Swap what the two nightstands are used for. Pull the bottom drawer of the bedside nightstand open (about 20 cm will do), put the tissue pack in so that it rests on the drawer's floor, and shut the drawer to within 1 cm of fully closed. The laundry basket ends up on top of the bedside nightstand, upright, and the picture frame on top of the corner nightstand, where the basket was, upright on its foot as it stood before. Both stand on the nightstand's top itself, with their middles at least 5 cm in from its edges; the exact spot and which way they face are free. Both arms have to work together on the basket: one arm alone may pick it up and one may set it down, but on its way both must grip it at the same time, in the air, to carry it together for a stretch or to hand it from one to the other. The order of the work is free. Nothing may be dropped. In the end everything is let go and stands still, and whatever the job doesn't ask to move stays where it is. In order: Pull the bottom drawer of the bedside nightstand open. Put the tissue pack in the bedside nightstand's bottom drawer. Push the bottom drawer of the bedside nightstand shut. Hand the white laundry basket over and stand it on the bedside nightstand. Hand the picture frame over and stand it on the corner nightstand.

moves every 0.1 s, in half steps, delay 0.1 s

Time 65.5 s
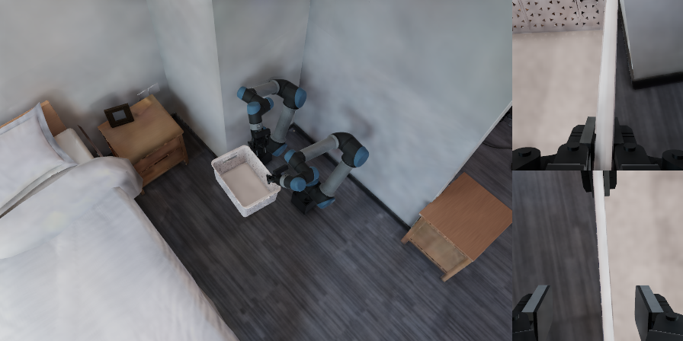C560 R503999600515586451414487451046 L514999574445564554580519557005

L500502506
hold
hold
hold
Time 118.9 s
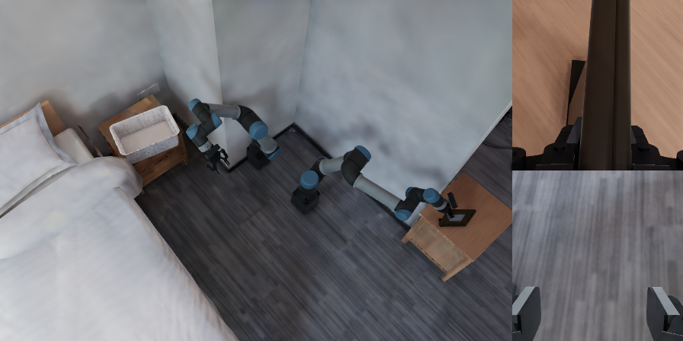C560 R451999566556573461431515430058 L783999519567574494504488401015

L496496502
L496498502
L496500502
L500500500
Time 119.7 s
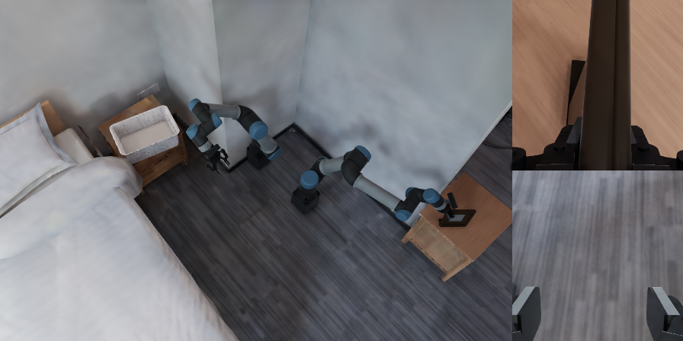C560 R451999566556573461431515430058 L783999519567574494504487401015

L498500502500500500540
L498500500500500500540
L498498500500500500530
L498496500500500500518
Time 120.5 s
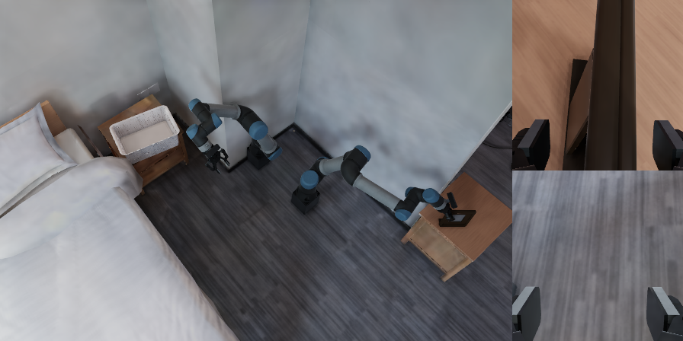C560 R451999566556573461431515430058 L782999520567574494504488401055

L436440505
L426432504
L428432504
L446450503
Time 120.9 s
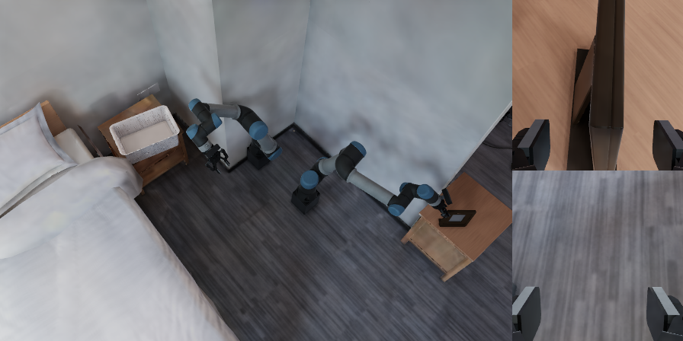C560 R451999566556573461431515430058 L770999520567574494504488401055

L464468502
L486490499
L494496498
hold
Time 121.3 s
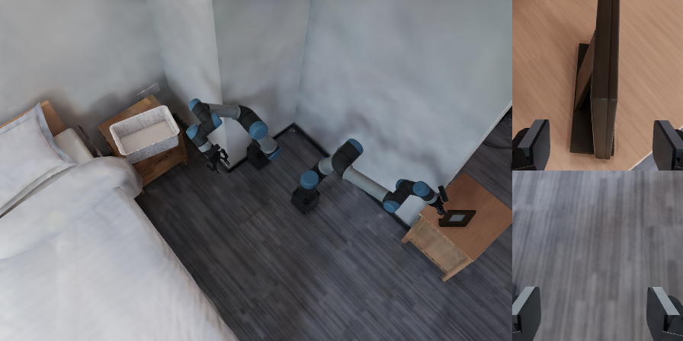C560 R451999566556573461431515430058 L764999521567574494504487401055

hold
hold
hold
hold
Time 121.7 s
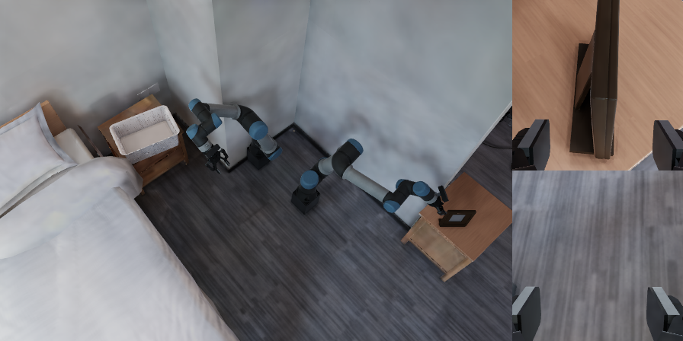C560 R451999566556573461431515430058 L764999521567574494504487401055

hold
hold
hold
hold
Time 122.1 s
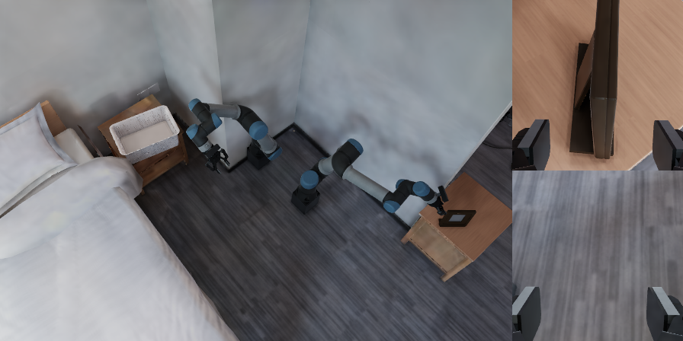C560 R451999566556573461431515430058 L764999521567574494504488401055

hold
hold
hold
hold
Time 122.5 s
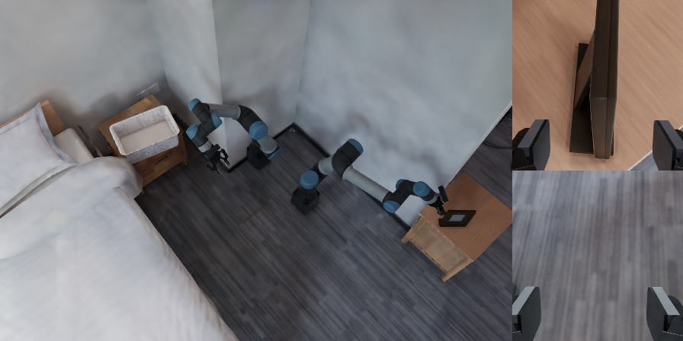C560 R451999566556573461431515430058 L764999521567574494504488401055

done
